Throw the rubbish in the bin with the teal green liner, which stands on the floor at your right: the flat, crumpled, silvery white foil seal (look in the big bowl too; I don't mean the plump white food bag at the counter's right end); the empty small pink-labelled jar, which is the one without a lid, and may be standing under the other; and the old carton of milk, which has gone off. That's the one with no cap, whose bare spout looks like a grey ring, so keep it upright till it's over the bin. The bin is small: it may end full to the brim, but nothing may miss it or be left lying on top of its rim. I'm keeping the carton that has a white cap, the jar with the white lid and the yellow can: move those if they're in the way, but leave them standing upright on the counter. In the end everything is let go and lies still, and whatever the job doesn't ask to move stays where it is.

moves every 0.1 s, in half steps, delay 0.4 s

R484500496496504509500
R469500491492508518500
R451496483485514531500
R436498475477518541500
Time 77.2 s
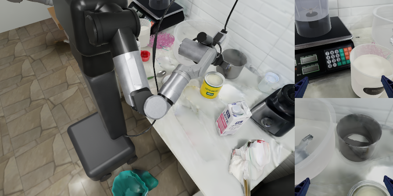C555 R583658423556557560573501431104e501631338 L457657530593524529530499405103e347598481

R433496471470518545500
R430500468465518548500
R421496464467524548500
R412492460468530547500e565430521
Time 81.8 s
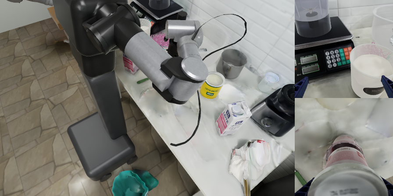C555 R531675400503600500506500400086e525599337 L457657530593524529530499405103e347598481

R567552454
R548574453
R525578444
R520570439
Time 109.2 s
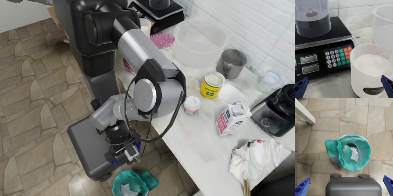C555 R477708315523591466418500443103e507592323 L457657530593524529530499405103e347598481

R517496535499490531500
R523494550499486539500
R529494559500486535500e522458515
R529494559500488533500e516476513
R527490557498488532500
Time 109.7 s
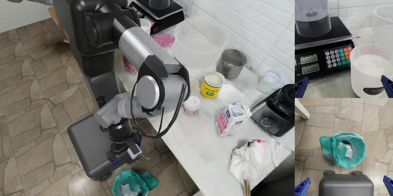C555 R477707317510593465422486439103e510588324 L457657530593524529530499405103e347598481

R532488562499488529500
R531480573498486533500
R537474583498484533500
R546460602503480530500
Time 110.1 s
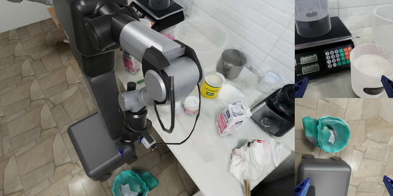C555 R480705327488592462435464433103e516582328 L457657530593524529530499405103e347598481

R546448610505478528500
R545438614512478522500
R545432613518478516500
R537426608522476513500
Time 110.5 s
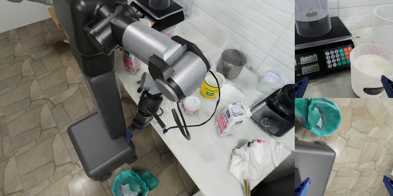C555 R485698343468585458455448427103e522585333 L457657530593524529530499405103e347598481

R533426609525476510500
R527424609527474508500
R525424609529470507500
R518426613531466507500e530512546
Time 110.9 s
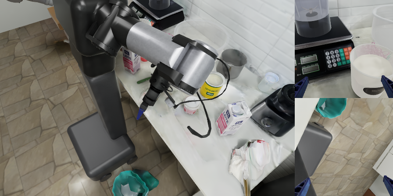C555 R493684366462584462476451416103e529586341 L457657530593524529530499405103e347598481

R514428614528466505500e533518560
R504432616528464503500
R501436619527460501500
R487444621524456498500
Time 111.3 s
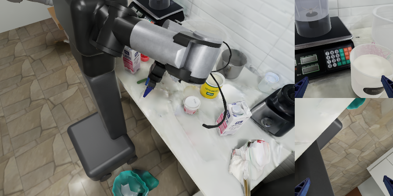C555 R497668388463588471497468405103e535585350 L457657530593524529530499405103e347598481

R479450623523456494500
R466456622520452491500
R460462621520452489500
R455474618519452487500e476456650
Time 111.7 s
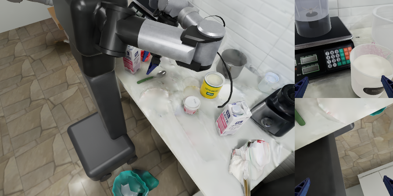C555 R496655413468592478525486404103e541588370 L457657530593524529530499405103e347598481

R452480615519452487500e461446640
R458492595517458487500
R460498580514466490500
R473508550509476494500
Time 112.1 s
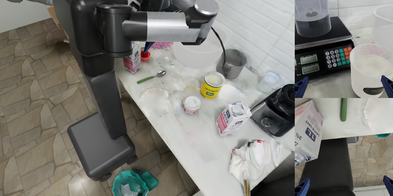C555 R487647438481597483557497418103e541587400 L457657530593524529530499405103e347598481

R484512529505482495500e477474532
R492508510501490498500e489476513
R499502504
hold
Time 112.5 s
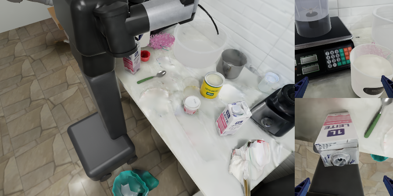C555 R479647454492599490576500435103e534581419 L457657530593524529530499405103e347598481

hold
hold
R500518498
R499538496
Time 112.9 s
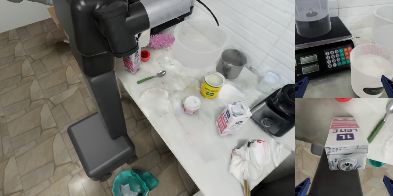C555 R478648455493599490579500438103e532579422 L457657530593524529530499405103e347598481

R498564490498498500500
R495580489
R495580487498496500500
R495576489
R496556491
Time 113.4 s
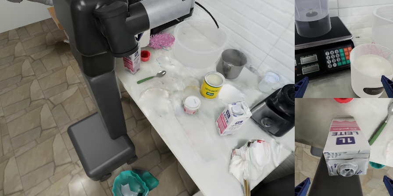C555 R479655456493599491579500438103e533582422 L457657530593524529530499405103e347598481

R496538493
R498518499500498500460
R500506498500498500460
R500502500500500500460
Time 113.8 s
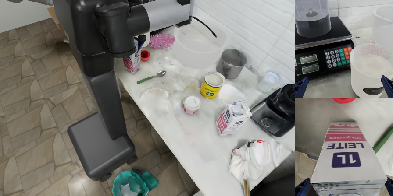C555 R478670454494599490580499440103e532590422 L457657530593524529530499405103e347598481

R501502498500500500460
R501500498500500500460
R500500498500500500460
R500502500500500500460
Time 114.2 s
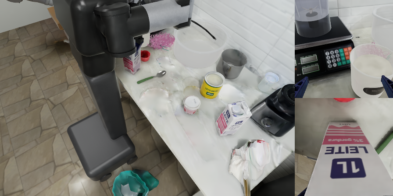C555 R477672453493599490580499440073e532592422 L457657530593524529530499405103e347598481

hold
R500486500
R500472498
R500454502
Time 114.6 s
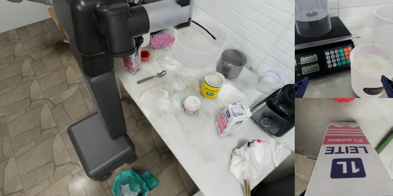C555 R478672453493599490580500440071e532591422 L457657530593524529530499405103e347598481

R501446504
R499456504
R499468504
R500482502
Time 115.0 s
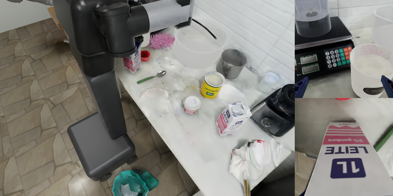C555 R478668453493599489580499440071e533590422 L457657530593524529530499405103e347598481

R500490502
R498496500
R499496502
R499496502
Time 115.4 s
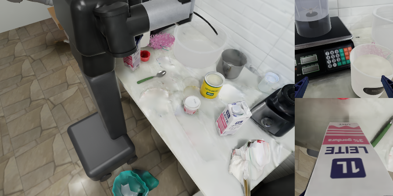C555 R478661453493599490580499440070e533586422 L457657530593524529530499405103e347598481

R499496502
hold
hold
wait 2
R515490492500506500490
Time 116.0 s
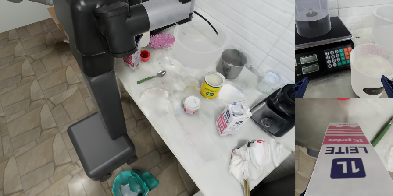C555 R478661453493599490580499440070e534585420 L457657530593524529530499405103e347598481

R531480484500512500490
R563480464500522500490
R583484446500530500490
R597490426498534500490
R599494416500534502490
R593500403500532500490
R583504397500530500490
